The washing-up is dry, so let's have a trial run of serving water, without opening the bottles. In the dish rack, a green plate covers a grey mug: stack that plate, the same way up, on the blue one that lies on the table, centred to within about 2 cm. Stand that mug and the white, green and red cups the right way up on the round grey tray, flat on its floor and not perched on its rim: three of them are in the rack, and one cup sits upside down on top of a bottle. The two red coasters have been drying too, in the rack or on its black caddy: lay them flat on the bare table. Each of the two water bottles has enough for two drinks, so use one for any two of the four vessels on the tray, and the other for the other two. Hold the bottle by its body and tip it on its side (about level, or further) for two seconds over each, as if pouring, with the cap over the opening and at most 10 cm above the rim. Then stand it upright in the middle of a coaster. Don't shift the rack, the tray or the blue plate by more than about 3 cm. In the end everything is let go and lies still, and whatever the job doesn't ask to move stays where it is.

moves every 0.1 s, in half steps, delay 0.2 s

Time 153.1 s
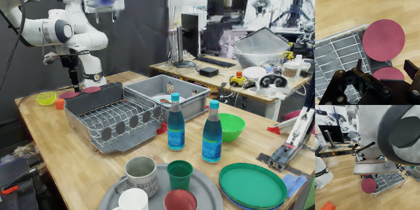C525 R401587487500600500462500593087e394467381

R503512503
R507520504
R507530504
R504540506
R502544507
R500544506
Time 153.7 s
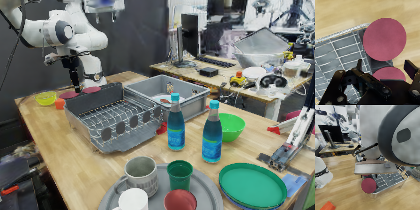C525 R402589487500600500462500593087e395468381

R500536506
R502530507
R502522507
R502516507
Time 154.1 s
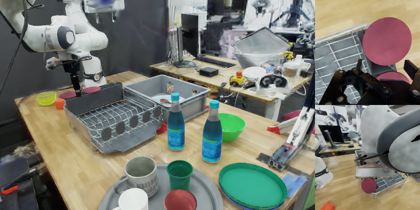C525 R402593487499600500463499593087e395469383

R498512506
R495510502
R491510501
R490510499
R492508497
